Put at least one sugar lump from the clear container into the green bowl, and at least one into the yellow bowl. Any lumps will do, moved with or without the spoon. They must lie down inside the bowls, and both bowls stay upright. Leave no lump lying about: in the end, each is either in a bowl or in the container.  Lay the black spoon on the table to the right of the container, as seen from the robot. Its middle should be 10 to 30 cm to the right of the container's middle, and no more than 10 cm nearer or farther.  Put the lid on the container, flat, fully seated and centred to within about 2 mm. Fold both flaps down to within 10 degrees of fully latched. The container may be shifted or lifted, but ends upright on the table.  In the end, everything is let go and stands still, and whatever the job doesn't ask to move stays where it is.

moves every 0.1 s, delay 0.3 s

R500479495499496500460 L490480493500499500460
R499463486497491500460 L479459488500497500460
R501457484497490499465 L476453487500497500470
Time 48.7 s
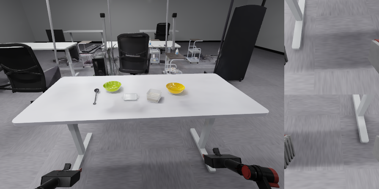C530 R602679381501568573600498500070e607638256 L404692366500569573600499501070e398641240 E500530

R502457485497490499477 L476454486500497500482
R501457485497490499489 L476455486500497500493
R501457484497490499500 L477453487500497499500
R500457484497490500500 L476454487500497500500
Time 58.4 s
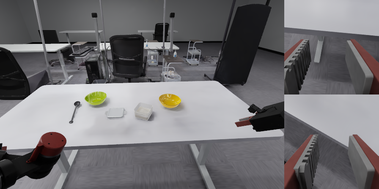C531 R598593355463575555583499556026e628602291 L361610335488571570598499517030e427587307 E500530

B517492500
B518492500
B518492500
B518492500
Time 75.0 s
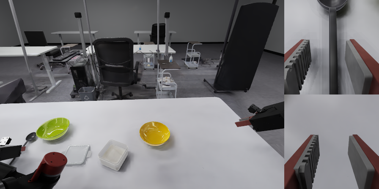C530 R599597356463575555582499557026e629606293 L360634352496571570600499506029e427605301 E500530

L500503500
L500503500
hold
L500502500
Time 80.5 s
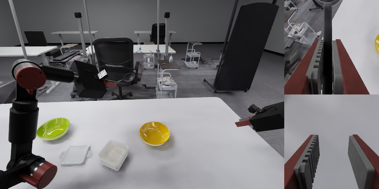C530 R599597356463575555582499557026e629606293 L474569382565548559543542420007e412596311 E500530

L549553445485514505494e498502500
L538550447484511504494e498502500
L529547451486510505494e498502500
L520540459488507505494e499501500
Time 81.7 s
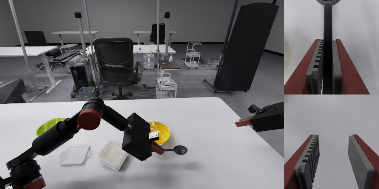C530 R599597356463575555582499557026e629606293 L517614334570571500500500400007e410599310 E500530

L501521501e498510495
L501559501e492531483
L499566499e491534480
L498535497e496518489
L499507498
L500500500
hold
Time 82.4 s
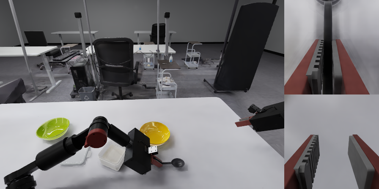C530 R599597356463575555582499557026e629606293 L517635333570571499500498400007e407608306 E500530

hold
L500500499500500500519
L500500499500500500519
L500500500500500500513
hold
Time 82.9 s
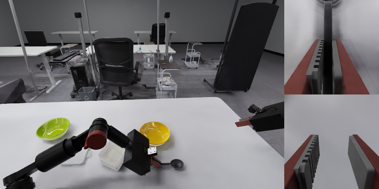C530 R599597356463575555582499557026e629606293 L516635334570571499500499400009e407608305 E500530

hold
hold
hold
L500476500
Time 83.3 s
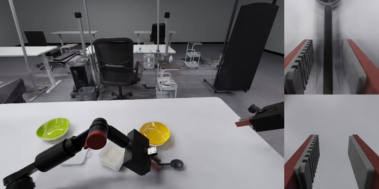C530 R599597356463575555582499557026e629606293 L516635334570571499500499400025e407608306 E500530

L500452500
L484451502500492502500
L467457504500484504500e493491505
L479477503501491503500e499499501
L495495501
hold
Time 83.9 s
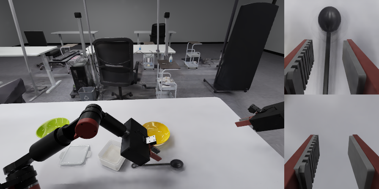C530 R599597356463575555582499557026e629606293 L512617334569572504509498400025e407601309 E500530

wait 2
L494501502499499500500e494502499
L476503506499496500500e479503497
L455505511499493500500e459504494
L438506513498491501500e446502490
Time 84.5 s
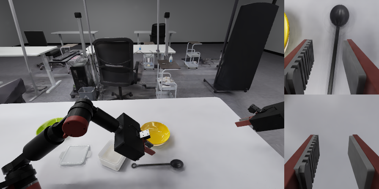C530 R599597356463575555582499557026e629606293 L508614335567574509514499401025e405601309 E500530

L429506510499489502500e440499486
L430503504500490503500e440496482
L437502500500491504500e447492481
L450501497500493504500e458491483
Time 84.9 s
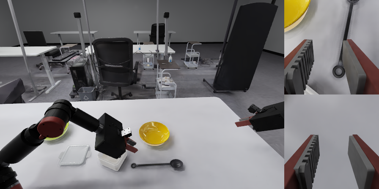C530 R599597356463575555582499557026e629606293 L488615339565574515525498403025e389602307 E500530

L469501497501496502500e474494488
L488501499e489498494
L498500500
hold
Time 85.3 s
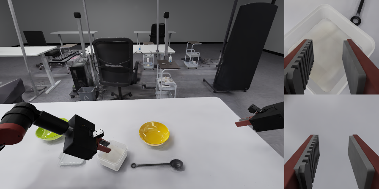C530 R599597356463575555582499557026e629606293 L464616339560577523536500407025e369599300 E500530

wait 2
L512512506499499500500e510507502
L534534515e529520505
L539537513e532522504
L521519504e516511501
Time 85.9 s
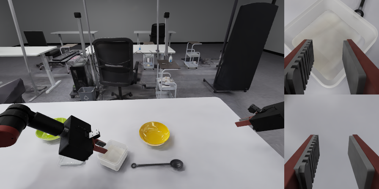C530 R599597356463575555582499557026e629606293 L463617339559577523537500407025e367600299 E500530

L505503500
hold
hold
hold
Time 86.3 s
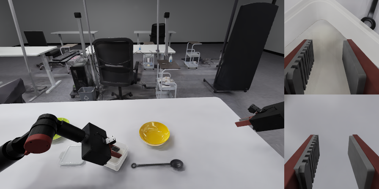C530 R599597356463575555582499557026e629606293 L474628342559577522537498407025e376606300 E500530

L500501501
L499503502
L499503501
L499503501
L499503502
hold
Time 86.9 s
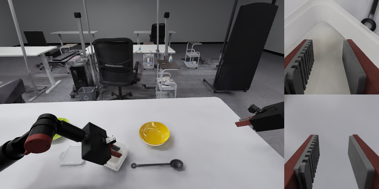C530 R599597356463575555582499557026e629606293 L474628343560577522537499407025e376606300 E500530

L500501500e504506498
L500502500e505507497
L500503500
L500503500
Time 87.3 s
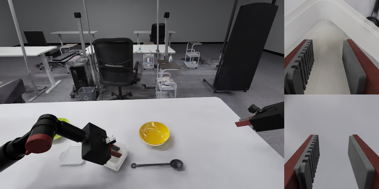C530 R599597356463575555582499557026e629606293 L474629343559577523537499407025e376606299 E500530

L500503500
L500503500
L500503500
L500504500
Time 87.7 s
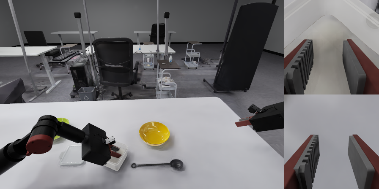C530 R599597356463575555582499557026e629606293 L473630343559577523537499407025e376608298 E500530

L500503500
L500503500
L500503500
L500503499
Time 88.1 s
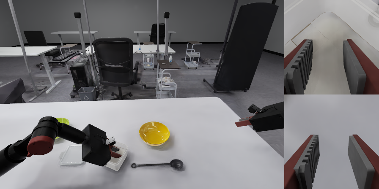C530 R599597356463575555582499557026e629606293 L473631344560577523537499407025e376609298 E500530

L500500500
L500500500
hold
hold
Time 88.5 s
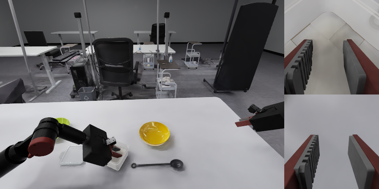C530 R599597356463575555582499557026e629606293 L474631344560576524537500407025e377609297 E500530

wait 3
L500499500501500500495
L500500500501500500495
L500500500500500500493
L500500500500500500493
L500500500500500500493
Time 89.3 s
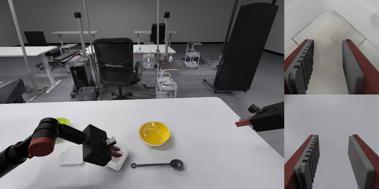C530 R599597356463575555582499557026e629606293 L474631344560576524537500407022e377609297 E500530

L500500500500500500493
L500500500500500500495
L500500500500500500495
L500490500500500500506
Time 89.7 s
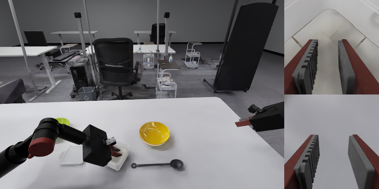C530 R599597356463575555582499557026e629606293 L474631344560576524537500407016e377609297 E500530

L500480500
L500471500
L500466501
L486466506498494504500
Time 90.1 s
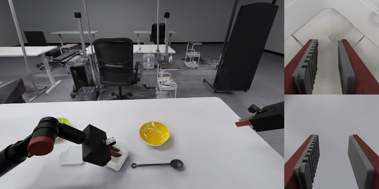C530 R599597356463575555582499557026e629606293 L473630344559577523538499407016e377608299 E500530

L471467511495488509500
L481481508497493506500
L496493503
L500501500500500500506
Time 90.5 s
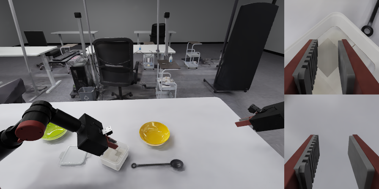C530 R599597356463575555582499557026e629606293 L469616345554581525544498410016e378599305 E500530

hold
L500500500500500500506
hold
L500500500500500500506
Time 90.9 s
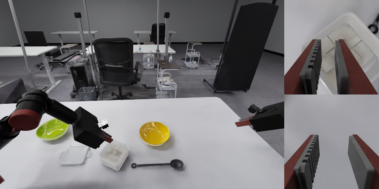C530 R599597356463575555582499557026e629606293 L466613347550582526547499412011e378594307 E500530

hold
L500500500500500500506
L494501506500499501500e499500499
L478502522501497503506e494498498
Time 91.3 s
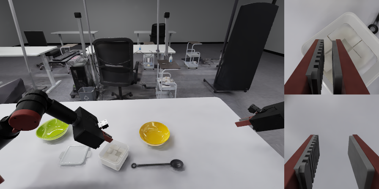C530 R599597356463575555582499557026e629606293 L466613347550582526547499412006e378594307 E500530

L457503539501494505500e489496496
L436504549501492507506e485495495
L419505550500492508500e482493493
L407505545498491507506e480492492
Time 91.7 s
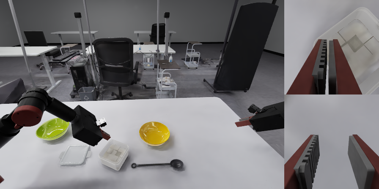C530 R599597356463575555582499557026e629606293 L460614353548584527549500413002e376593307 E500530

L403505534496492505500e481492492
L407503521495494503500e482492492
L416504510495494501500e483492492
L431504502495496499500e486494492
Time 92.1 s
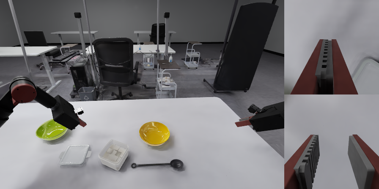C530 R599597356463575555582499557026e629606293 L424616374534589532559506419000e368591304 E500530

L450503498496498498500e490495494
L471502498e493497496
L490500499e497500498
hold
